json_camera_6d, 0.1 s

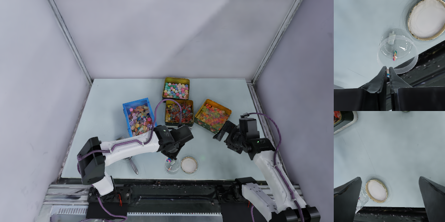R 273 147 887, -19 -4 98, 83 53 18, 84. L 21 207 860, 18 29 94, 83 47 -30, 3. Camera 951, 0 -56 -83
{"right": {"position": [0.273, 0.147, 0.887], "rotation": [0.527, -0.847, 0.067, 0.829, 0.530, 0.177], "gripper": 0.084}, "left": {"position": [0.021, 0.207, 0.860], "rotation": [0.527, -0.835, 0.155, 0.830, 0.468, -0.304], "gripper": 0.003}}

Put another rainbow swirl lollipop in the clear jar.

{"right": {"position": [0.273, 0.147, 0.887], "rotation": [0.527, -0.847, 0.066, 0.829, 0.530, 0.177], "gripper": 0.084}, "left": {"position": [0.031, 0.212, 0.859], "rotation": [0.525, -0.840, 0.137, 0.828, 0.467, -0.312], "gripper": 0.000}}
